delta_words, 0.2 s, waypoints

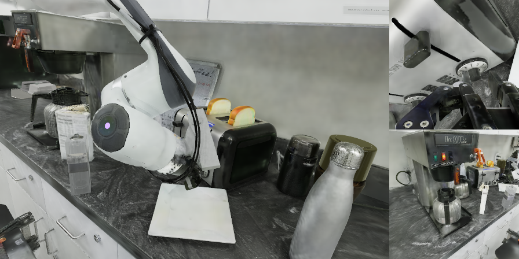R 42 310 527, 45 56 69, 30 64 -71, 30. Camera 382, 4 35 94, 99 -10 0

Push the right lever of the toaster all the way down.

R left 40 up 70 near 2 tipaway 21 cw 9 tipleft 14 close 29
